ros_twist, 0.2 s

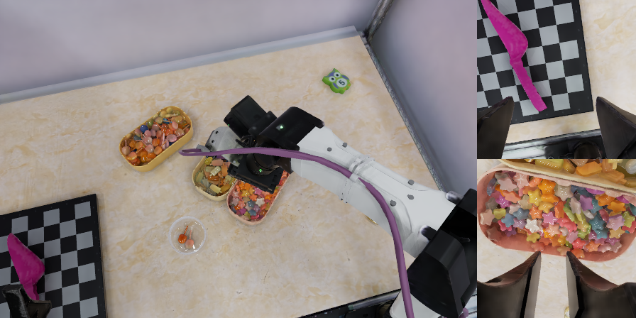R 339 -111 95, 13 17 -98, 82 -58 0, 25. L 200 349 197, 62 -11 -78, -16 -99 1, 85. Camera 152 0 740, 36 -10 -93, -24 -97 1

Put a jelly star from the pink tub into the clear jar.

right_twist: {linear: {x: 0.000, y: 0.000, z: 0.000}, angular: {x: 0.00, y: 0.00, z: 0.00}}
right_gripper: {position: 0.026}
left_twist: {linear: {x: 0.000, y: 0.000, z: 0.000}, angular: {x: 0.00, y: 0.00, z: 0.00}}
left_gripper: {position: 0.086}
